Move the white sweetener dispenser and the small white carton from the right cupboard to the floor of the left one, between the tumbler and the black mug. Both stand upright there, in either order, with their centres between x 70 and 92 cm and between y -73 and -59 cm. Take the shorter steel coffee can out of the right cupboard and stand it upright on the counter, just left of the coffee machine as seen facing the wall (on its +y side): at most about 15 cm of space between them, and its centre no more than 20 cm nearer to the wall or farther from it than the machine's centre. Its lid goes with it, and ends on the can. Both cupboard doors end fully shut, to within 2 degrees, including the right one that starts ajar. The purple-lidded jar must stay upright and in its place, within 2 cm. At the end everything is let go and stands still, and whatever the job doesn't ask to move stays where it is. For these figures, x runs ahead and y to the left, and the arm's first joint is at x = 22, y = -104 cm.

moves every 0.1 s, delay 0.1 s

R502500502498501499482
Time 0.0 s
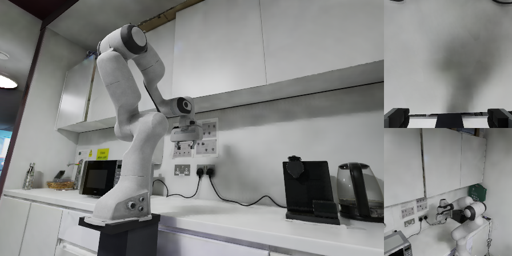C486 R488464504498600500583502445078e426379408

R503499503495501497482
R494494515493500492495
R485489525491498487509
R469480543490497478500
R456474556489495471500
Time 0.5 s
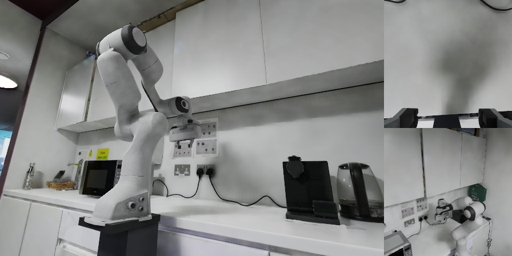C486 R486462508507600497584493446060e424378410

R445466565490495463500
R438461570491494458500
R440457565495494454500
R445454560498495452500
R453454550502495452500
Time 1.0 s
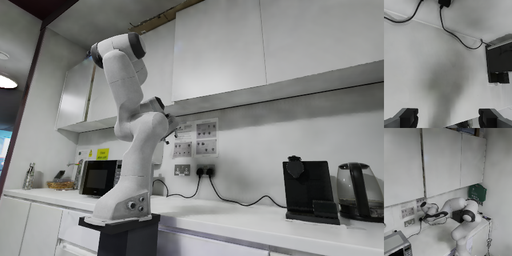C486 R465446530557582492571445456060e419377419

R459455543506494453500
R461454537509492452500
R460452533512491451500
R455449535513490449500
R450447539514490447500
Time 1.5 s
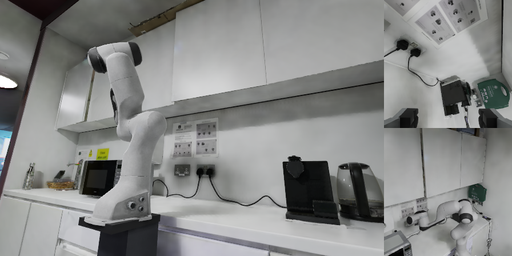C486 R448427544596528506527414457060e412378429

R444447545515490446500
R440448548515490446500
R441450552515489452500
R442450551515488456500
R442451548514489459500
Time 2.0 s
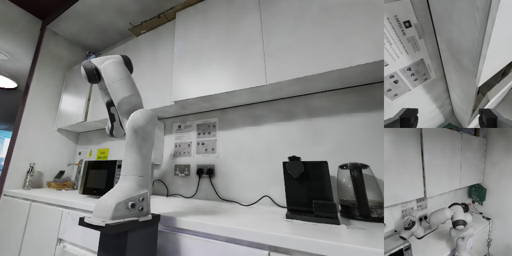C486 R426408562590461521479420444060e398386441

R441455547514488461500
R444458544513489463500
R448460543513489465500
R461459537511491471500
R471457532509493476500
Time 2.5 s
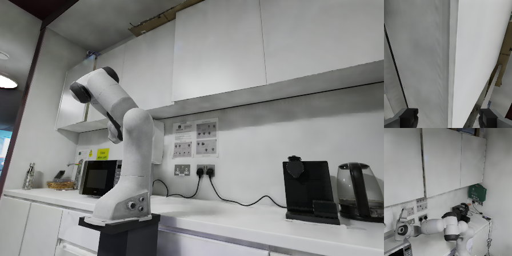C486 R408390578561424524457443429060e383400450

R489458525505496486500
R503458520501499494500
R507469518498500499500
R506480518496500500500
R504489510498500501500
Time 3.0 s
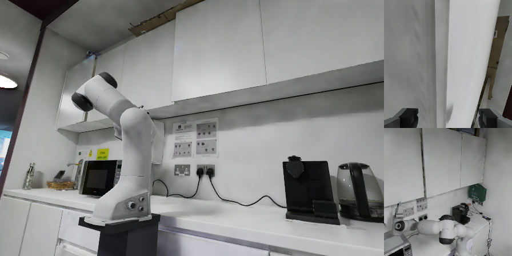C486 R406377587550417523454452426060e380405456

R505494502500500501500
R504495499
R503497499
R503497499
R502498499
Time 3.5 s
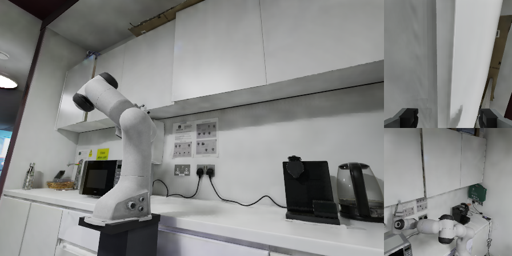C486 R407375588551417523454451426060e381405457

R502498499
R502498499
R502498499
R502499499
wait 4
R502504495500500502473
R503508491500500503473
R503505489500501502488
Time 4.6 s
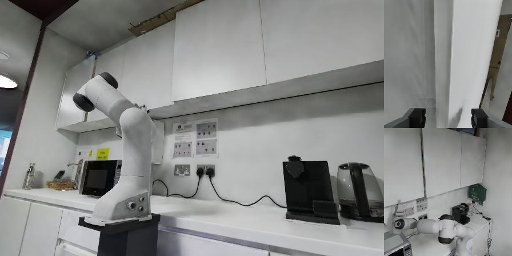C486 R407375588551417523454451426035e381405457

R503503487501502501509
R501501486502503500500
R498501484502504498500
R493502479503506496500
R488503473504508494500
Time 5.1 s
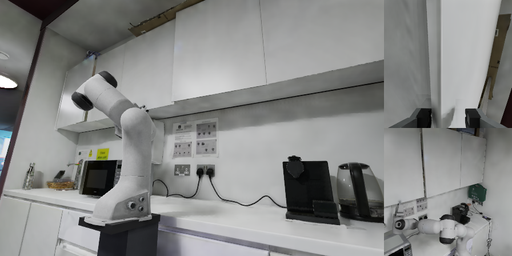C486 R407375585551417523454451426034e380404455

R483502467505510492500
R479500462507511491500
R475496461507512489500
R472493460508512487500
R465493457508513485500
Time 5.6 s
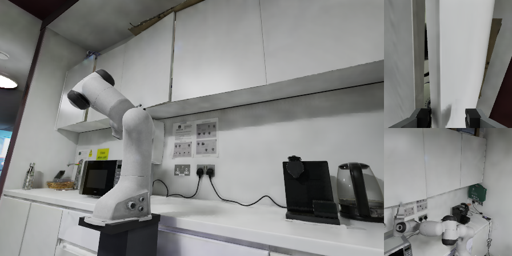C486 R402376577548414517445456429034e378405450

R459493455508514483500
R448493448509517481500
R438494441510519479500
R428494438510520478500
R421494437511521478500
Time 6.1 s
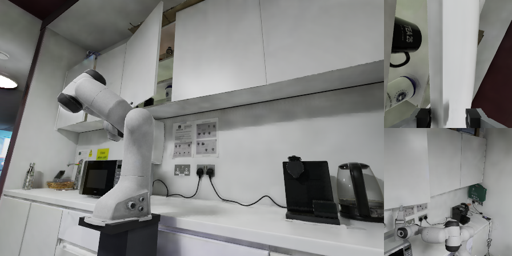C486 R389376564536407508428467439034e373412442

R415492446509521479500
R413491455507520480500
R416490466504520481500
R419489476502520481500
R427489485501519483500
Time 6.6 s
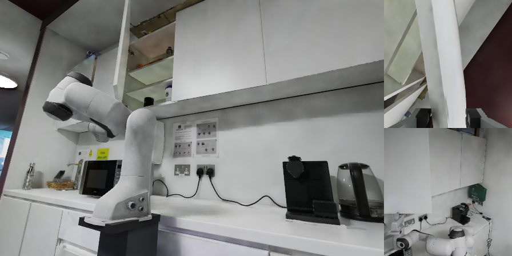C486 R361376549517402500411484458034e368423431

R435490491500518484500
R448497498500517487500
R458502502500516488500
R487501505502514493500
R510499506504513497500
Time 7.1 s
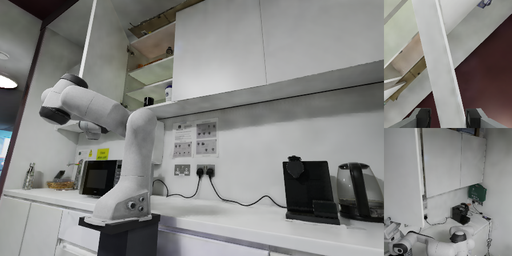C486 R341373545505400502403495476034e367427428

R500502508502508497500
R483506508500503495500
R479508505499501495500
R477509502500501495500
R481509501501501495500
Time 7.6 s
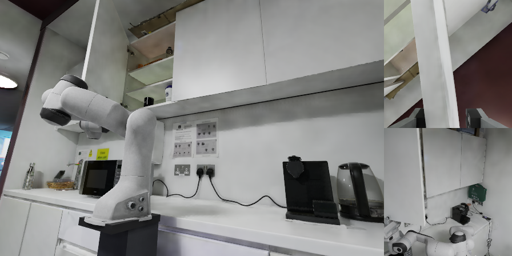C486 R341372547504400503402495482035e366428429

R482509500502502495500
R485509500502502495500
R487509501502502495500
R490508501502502496500
R493506502502501497500
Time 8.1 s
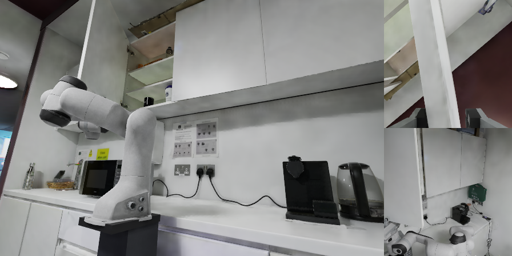C486 R338373547502400503402497482034e366430430

R496503502
hold
R502497500
R504496499
R504496498
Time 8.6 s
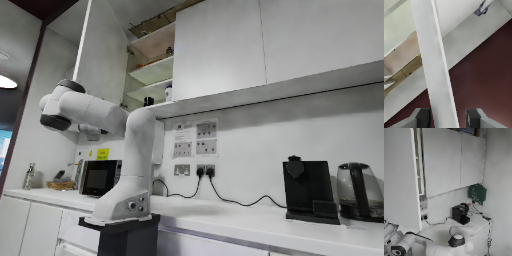C486 R335375548498400502401502483034e365433431

R504498499
R503499499
R502500500
hold
hold
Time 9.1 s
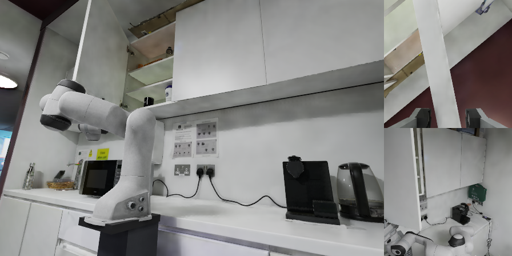C486 R336374548499400501401500483034e365433431

R501499500499498501526
R502498500499497502526
R502504499500498501515
R502511499
R499526499500498499500
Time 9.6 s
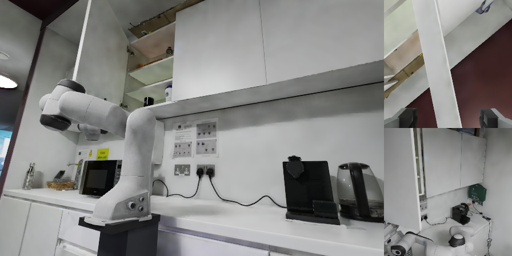C486 R336374548500400502402499483060e365433431

R497541499501497498500
R505550497501501498500
R514554494503505497500
R536548492504511498500
R554541491504516499500
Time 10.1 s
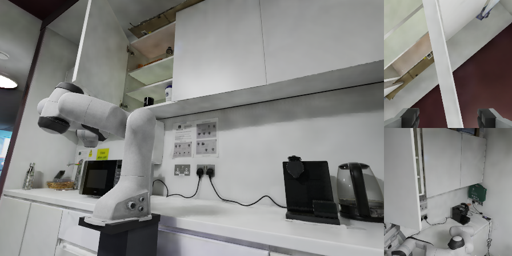C486 R337387549503400505401497484058e364436430

R576531487505521500500e500509487
R590524484505524501500e501503487
R600517483505527501500
R603513484504529501500
R601511484504529500500
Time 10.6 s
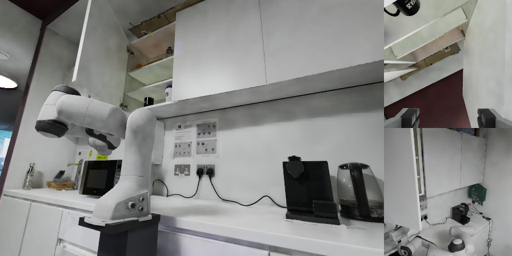C486 R367397547507400499401493509058e364440429

R597510485504529500500
R594509486503529500500
R592509488503530500500
R591509488503529500500
R591509487503529500500
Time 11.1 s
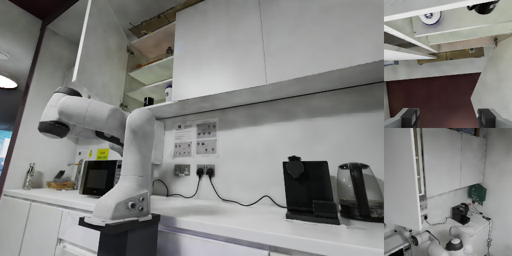C486 R405400542509401493410488543058e363440434

R591509486503527500500
R592508486502526500500
R593507485501525502500
R594506485501524503500
R593503485499523503500
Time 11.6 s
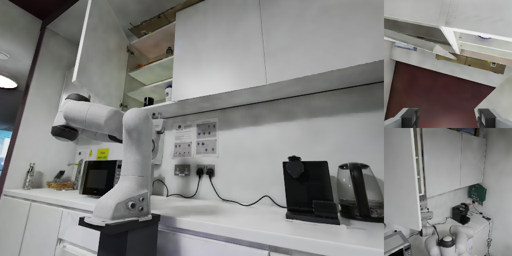C486 R441402536510401486431483570058e365440451

R593501487497522502500
R592498487496521501500
R590496487496520501500
R588493487496519500500
R586491488495519500500
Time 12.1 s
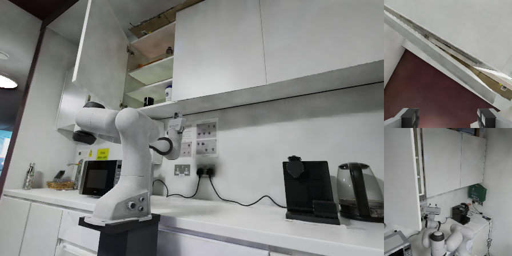C486 R476402529508402484456482588058e373440474

R583489486494517500500
R581487485494516501500
R577485483493515501500
R574484481492514501500
R571483482492513501500
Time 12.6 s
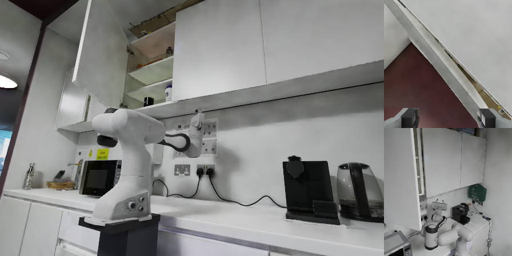C486 R507398520506401487479486597058e389439496

R569483483492512501500
R567482484492511501500
R566481486493510501500
R553477491494509501500
R541473496495508501500
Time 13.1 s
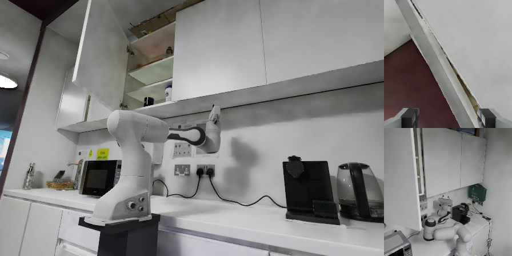C486 R531392510505400494497494600058e408438509

R521468504497504502500
R507464510498501502500
R499472516497499504500
R497482518496498506500
R498487506497500503500
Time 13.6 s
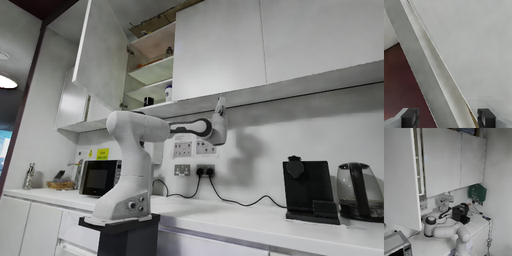C486 R537381511504400497500497600058e415436512

R498487493498503500500
R501490490498504499500
R503491490498504500500
R503492492498503500500
R503492494498503500500
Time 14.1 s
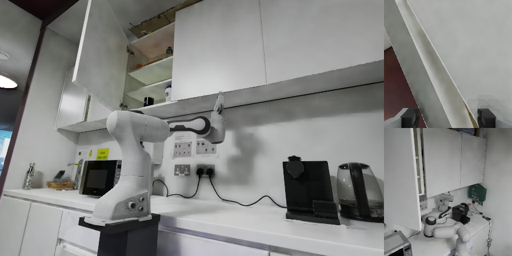C486 R535379511505400497500497600058e413435511

R503492496
R503492496
R503492497
R503492497
R503491496
